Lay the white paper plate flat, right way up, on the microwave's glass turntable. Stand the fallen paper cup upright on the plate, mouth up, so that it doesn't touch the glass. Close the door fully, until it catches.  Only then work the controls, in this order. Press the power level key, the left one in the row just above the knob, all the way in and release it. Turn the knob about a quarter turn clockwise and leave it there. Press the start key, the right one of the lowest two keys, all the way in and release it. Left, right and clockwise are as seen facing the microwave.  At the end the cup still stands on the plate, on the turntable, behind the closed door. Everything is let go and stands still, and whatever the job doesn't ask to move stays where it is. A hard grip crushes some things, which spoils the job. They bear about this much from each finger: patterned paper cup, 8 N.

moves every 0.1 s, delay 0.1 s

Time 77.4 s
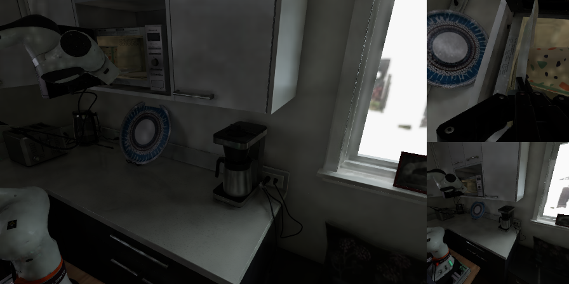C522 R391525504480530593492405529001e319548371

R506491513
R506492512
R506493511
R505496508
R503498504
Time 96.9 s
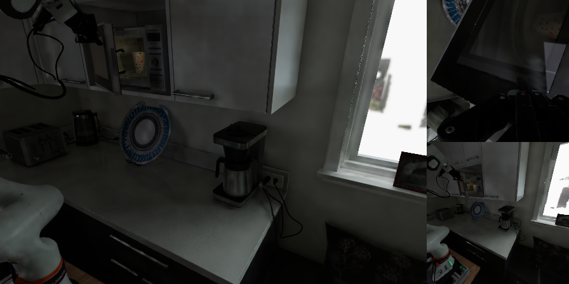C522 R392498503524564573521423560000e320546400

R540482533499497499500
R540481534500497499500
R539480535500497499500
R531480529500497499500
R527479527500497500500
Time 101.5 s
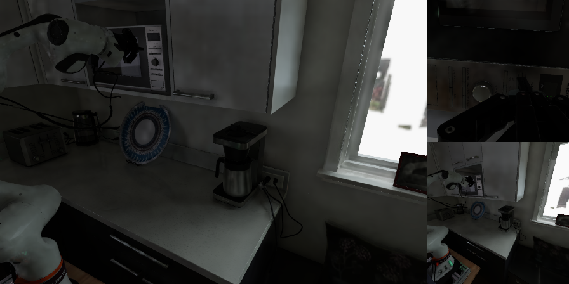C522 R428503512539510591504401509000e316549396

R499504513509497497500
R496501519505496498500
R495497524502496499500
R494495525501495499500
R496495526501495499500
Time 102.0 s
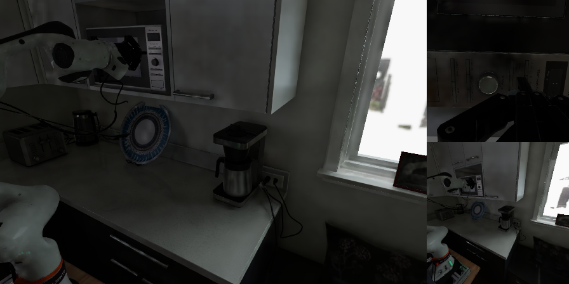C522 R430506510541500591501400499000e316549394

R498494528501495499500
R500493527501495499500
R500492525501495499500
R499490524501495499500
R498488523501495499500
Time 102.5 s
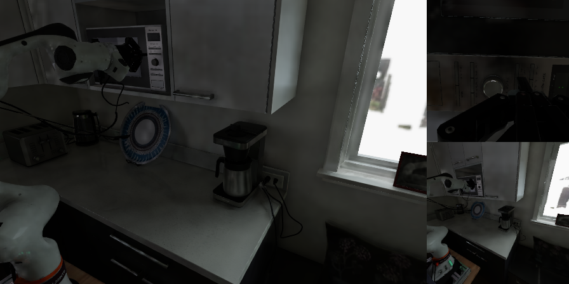C522 R430508512541500591501400499000e316549394

R497488523501495500500
R497488523501495500500
R498488520501495499500
R498487515501496499500
R498488509501497499500
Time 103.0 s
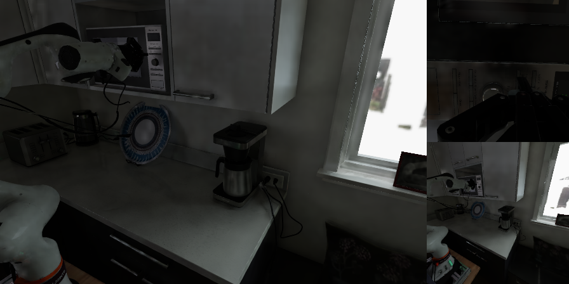C522 R431508515540500592501400499000e318548395

R496491505
R495496501
R495500499
R496502498
R497503497
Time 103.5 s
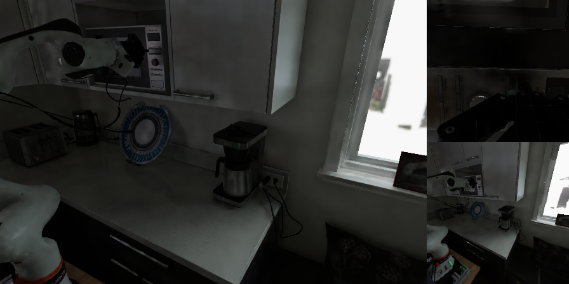C522 R431504518537498593500400498000e320546396

R497503497
R497503497
R497503497
R497503497
R497503497
R498503497
R498503497
R499503497
R499502498
hold
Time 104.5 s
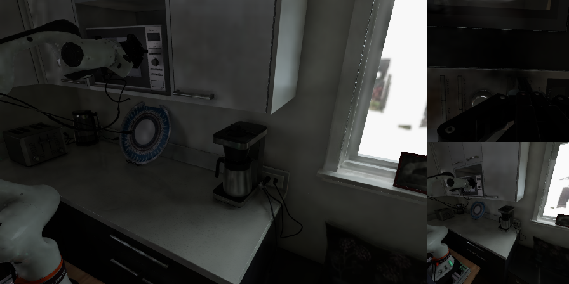C522 R430505518537499593500400499000e320546396

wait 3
R501499501
R502500503
R503500505
R504501507
R505502509
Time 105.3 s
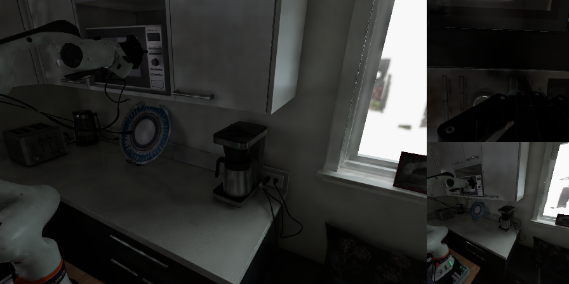C522 R430505518537499593500400498000e319547396

R506503510
R507503512
R509503512499500500500
R511502513
R513501513
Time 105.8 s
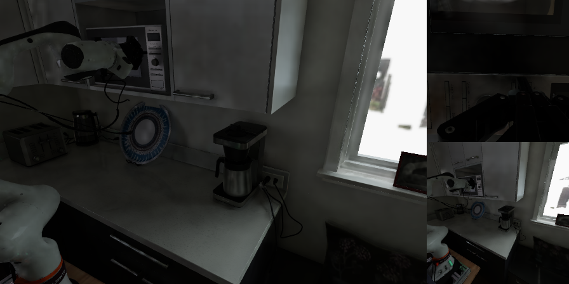C522 R429506519537499593501400498000e319547397

R514500514
R514498514
R514495515
R513493515
R513492516
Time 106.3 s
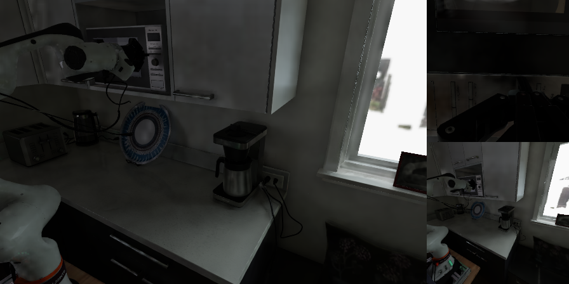C522 R430508520537500593501400500000e319547398

R514491516
R514491516
R515491516
R515491516
R500500500500500500500
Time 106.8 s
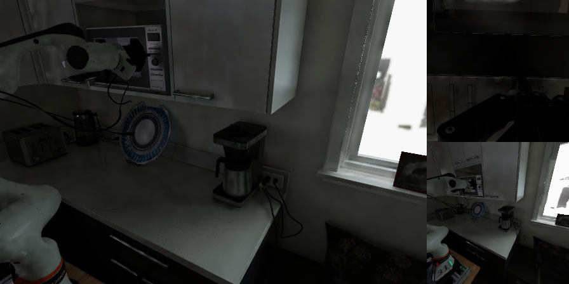C522 R431508522537501593501400500000e321546399

hold
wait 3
Re500500501
Re500500502
R502500501
R503500501
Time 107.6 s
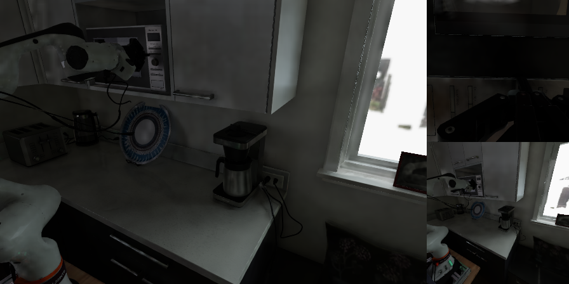C522 R430508522536500593502400500000e321546398

R501500496
R499499492
R496500483500502499500
R493500475499503498500
R496507474499505498540
R499512477499507498540
R500514483498507498540
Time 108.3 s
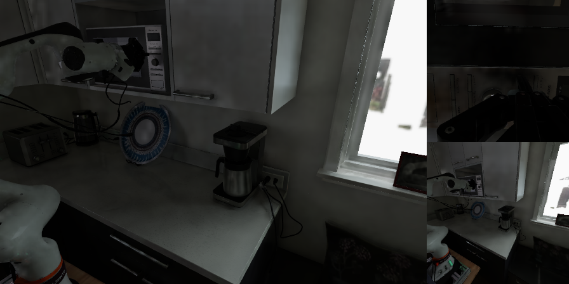C522 R431508517539499592501400499007e319547397

R503514488498506499536
R503513492499506499524
R504512495499506499512
R504511496499506499500
R502508497500504499500
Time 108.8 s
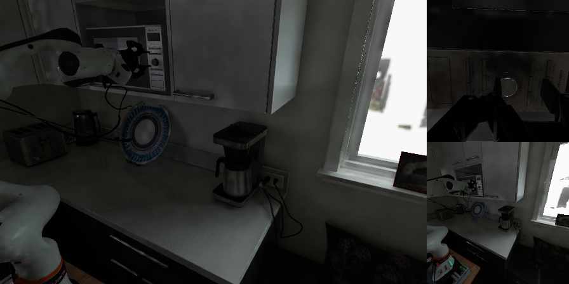C522 R434513514545500589501400500049e316549396

R502507497500504499500
R503506496500504499500
R504506496500505498500
R503505497500504498500
R501503498500504498500
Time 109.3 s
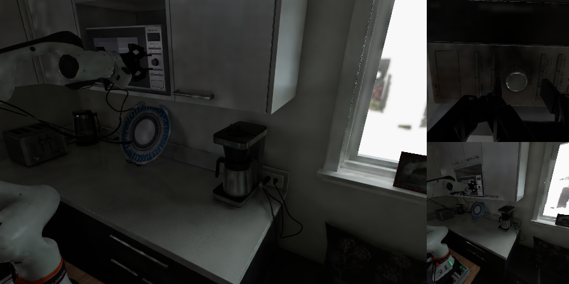C522 R435515513548501588502400500049e316549396

R500501498500503498500
R500500498500503498500
R499499498
R500499498
hold
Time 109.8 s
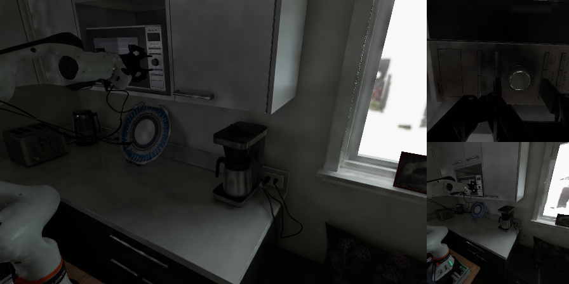C522 R436516513549501587501400501049e316549397

hold
hold
hold
hold
hold
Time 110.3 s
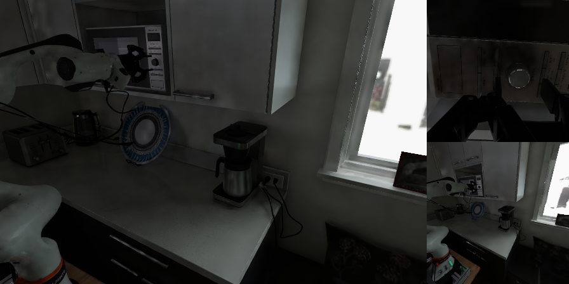C522 R436516512552500586498400501049e313552399

hold
R501499504
R502498507
R503498506
R505498509
R506498511
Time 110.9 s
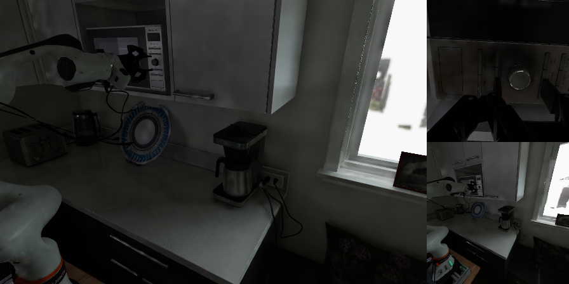C522 R435516512551500586499400501049e313552399

R506498513
R507497514
R507496515
R507494513
R506494511
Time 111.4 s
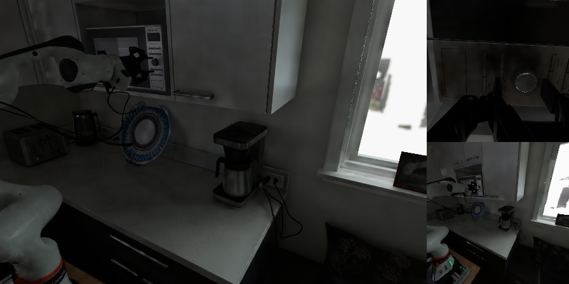C522 R436518514552501586500400501049e314552401

R505493510
R505493509
R505493509
R505493509
R505494509
R505496507
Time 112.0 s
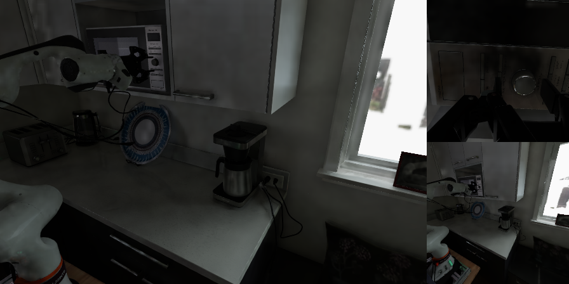C522 R436517515551501586500400501049e314551402

R505497504501499500460
R503499501500500499460
R501500499500500499460
R498500498500500499467
R498501498500500500472
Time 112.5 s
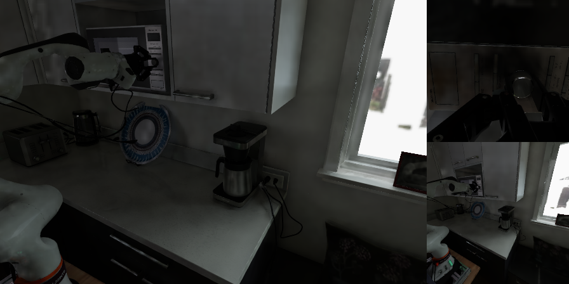C522 R438516517550500587500400500028e317549402

R498501499500500500472
R497501499500500500472
R498501498
R498501499
R497501499
R497501499
R498501498
R497501499
R498501499
R498501498
R498501498
R497501499
R498501499
R498501498
R497501498502500504490
R497501499504500508490
R497501499510500518490
R498501499516500527490
R498501499520500535490
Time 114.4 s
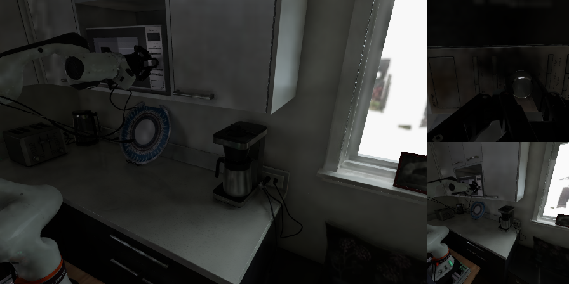C522 R438516517550500587509401495028e318549402

R497501499523500540490
R497501499524499543490
R497501499524499544490
R497501499524498544490
R497501499524498543490
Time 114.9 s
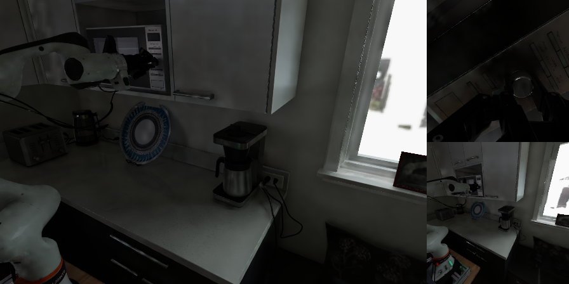C522 R438516517551499586553422468028e321546398

R498501499523498543490
R498501499523498543490
R497501499522498541490
R497501499521498540490
R497501499516498532490
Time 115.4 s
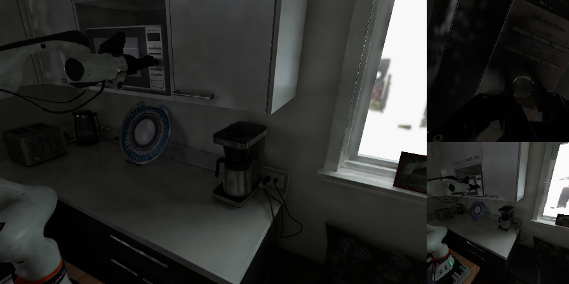C522 R438516517551499586581466452028e325543394

R497501499512498524490
R497501499507499515490
R497501499503499509490
R497501499501499505490
R497501499500499503490
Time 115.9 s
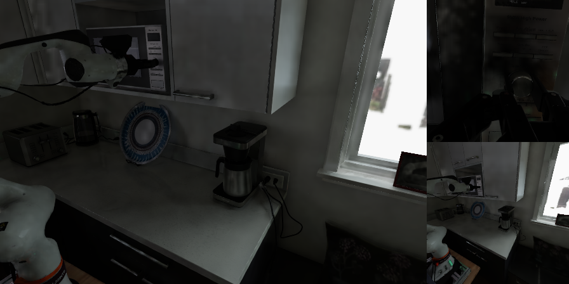C522 R438515517551499586586498449028e327541391

R497501499500499502521
R497501499500499502521
R498501499500499502521
R498501498499499501514
R498501498
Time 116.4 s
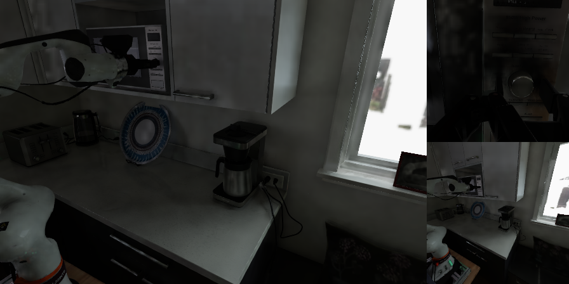C522 R438515517550500587587501450048e328540390

R498501498
R498502498
R498502498
R499502498
R499502498
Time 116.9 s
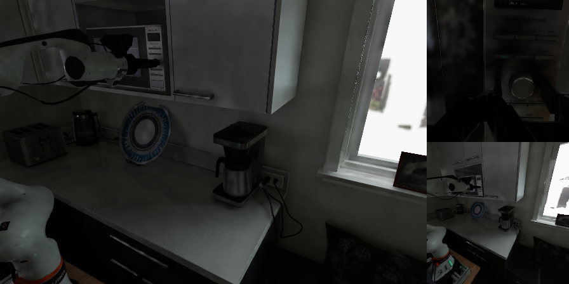C522 R437515518549500587587501451049e329540390

R499502498
R498501498
R495501492
R492500486
R495509483
